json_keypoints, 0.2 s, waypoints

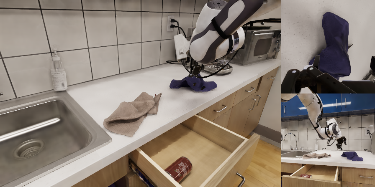R 743 -277 312, 48 -36 -80, 63 -49 60, 87. Camera 282 413 542, 71 -58 -41, -64 -77 -1
{"arm": {"points": [685.6, -233.6, 408.1, 709.7, -250.7, 280.2, 777.2, -302.5, 344.2]}}

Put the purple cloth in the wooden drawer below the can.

{"arm": {"points": [700.2, -235.3, 387.2, 723.3, -253.8, 259.2, 790.0, -307.0, 323.5]}}
